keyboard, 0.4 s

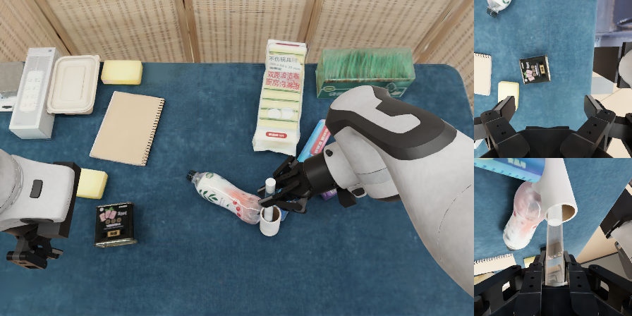R 68 707 193, -77 60 -19, 2 -29 -96, 19. L -281 556 106, -1 100 -2, -1 -2 -100, 85. Camera 865, 0 93 37, 100 -1 0

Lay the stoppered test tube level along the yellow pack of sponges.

R> x19
